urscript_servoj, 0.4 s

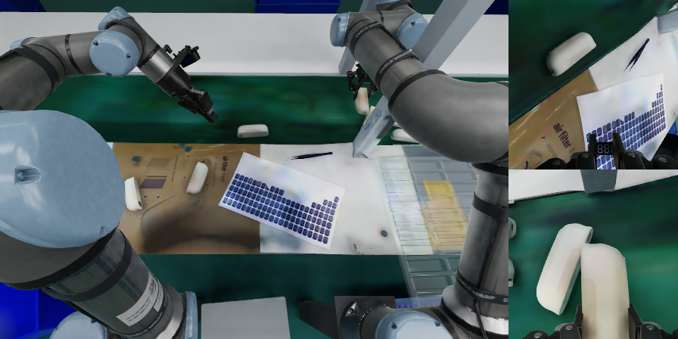R joints -86 -137 -60 -88 89 -168, 718 -392 65, -26 -4 -96, 13 99 -7, 40. L joints -80 -111 -93 -91 57 45, 548 114 171, -25 -60 -76, -39 -65 65, 18. Camera 88 -10 774, 43 0 -90, 0 -100 0
servoj([-1.4977, -2.3925, -1.0499, -1.5383, 1.5539, -2.9372]) # right
rq_move(140) # right
servoj([-1.3961, -1.9298, -1.6260, -1.5833, 0.9876, 0.7937]) # left
rq_move(202) # left

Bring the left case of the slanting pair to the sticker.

servoj([-1.4977, -2.3925, -1.0509, -1.5373, 1.5539, -2.9372]) # right
rq_move(254) # right
servoj([-1.3651, -1.9309, -1.6084, -1.6123, 0.9444, 0.7301]) # left
rq_move(231) # left
